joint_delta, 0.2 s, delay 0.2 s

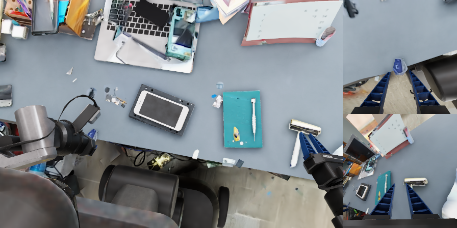R joints 32 -58 1 -85 27 -36 12, 253 -416 89, 73 38 -56, 4 -85 -53, 29. L joints -7 50 -54 -124 -154 -80 -131, 133 205 6, 0 0 -100, -35 -94 0, 50. Camera 183 -169 863, 9 15 -98, 17 -98 -13

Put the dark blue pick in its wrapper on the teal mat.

R500500500500500500500501 L520481527502494486421501
